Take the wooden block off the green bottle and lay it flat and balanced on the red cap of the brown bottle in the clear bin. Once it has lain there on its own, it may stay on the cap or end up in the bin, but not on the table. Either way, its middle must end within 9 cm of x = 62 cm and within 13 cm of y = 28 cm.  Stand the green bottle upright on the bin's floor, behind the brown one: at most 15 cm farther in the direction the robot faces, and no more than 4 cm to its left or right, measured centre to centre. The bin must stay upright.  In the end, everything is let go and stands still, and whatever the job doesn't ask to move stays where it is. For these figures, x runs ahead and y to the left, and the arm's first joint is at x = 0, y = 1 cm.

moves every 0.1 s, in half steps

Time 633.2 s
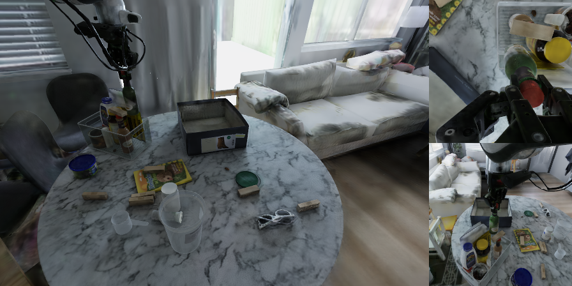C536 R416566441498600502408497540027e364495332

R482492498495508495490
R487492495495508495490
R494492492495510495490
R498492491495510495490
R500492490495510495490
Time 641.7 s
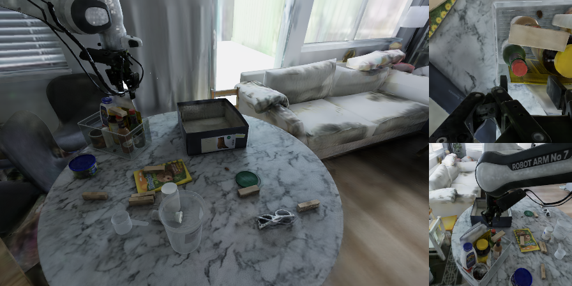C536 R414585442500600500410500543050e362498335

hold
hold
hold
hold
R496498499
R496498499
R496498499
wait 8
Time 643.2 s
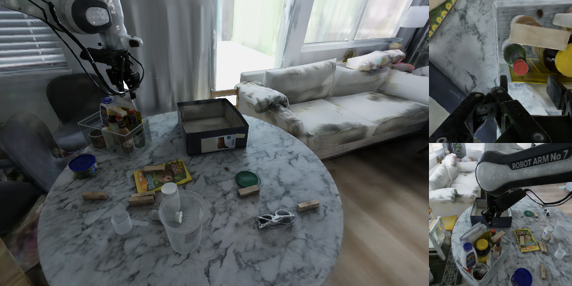C536 R415584442500600500410500543050e363498335

hold
hold
hold
hold
hold
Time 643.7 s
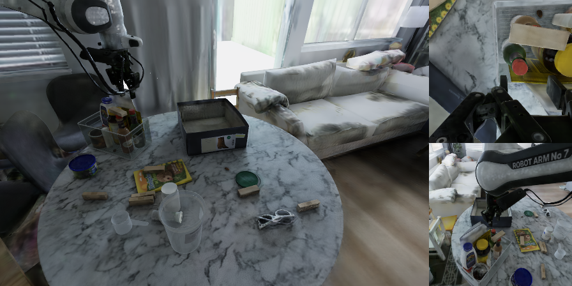C536 R414584442500600500410500543050e363498335

done
